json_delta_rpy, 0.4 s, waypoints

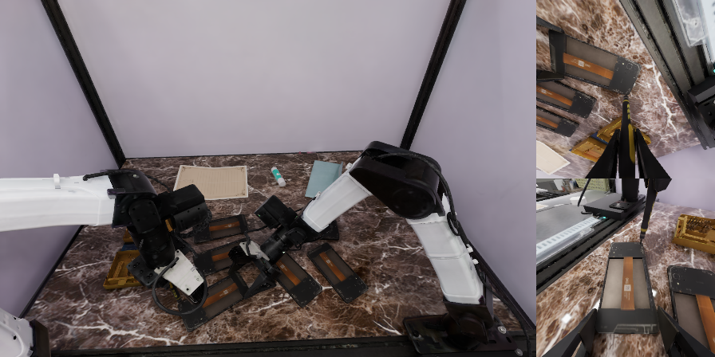R 171 41 13, -41 77 -49, 88 47 0, 73. L 138 183 106, 3 5 -100, -76 65 1, 15. Camera -183 1 622, 77 -7 -63, -10 -99 -1

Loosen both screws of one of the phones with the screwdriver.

{"right": {"position": {"x": -0.7, "y": -1.0, "z": -1.9}, "rotation": {"roll": -0.8, "pitch": 0.3, "yaw": -0.5}, "grip": 0.66}, "left": {"position": {"x": -8.8, "y": -1.5, "z": -7.0}, "rotation": {"roll": 0.1, "pitch": 0.5, "yaw": 48.8}, "grip": 0.00}}
